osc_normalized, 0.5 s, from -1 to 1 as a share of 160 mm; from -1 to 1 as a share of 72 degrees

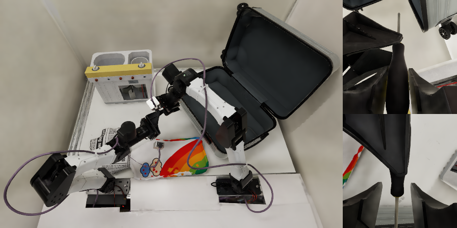R 308 37 205, -18 58 -79, 77 58 26, 42. L 286 69 204, 63 -75 -17, 12 31 -94, 27. Camera -174 -17 949, 53 2 -85, 1 -100 -2

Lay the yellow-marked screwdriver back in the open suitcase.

[-0.006, 0.030, -0.038, -0.001, 0.000, 0.002, 0.03, 0.000, 0.000, 0.000, 0.000, 0.000, 0.000, 1.00]
